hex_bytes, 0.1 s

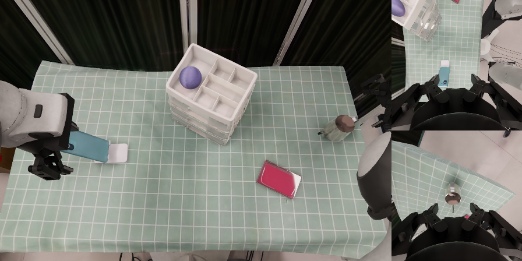R 513 732 350, -30 94 -14, 37 -2 -93, 85. L -266 552 176, 12 99 2, 3 2 -100, 85. Camera 878, 0 93 37, 100 0 0

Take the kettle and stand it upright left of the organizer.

805800800800800800016800800800800800800005
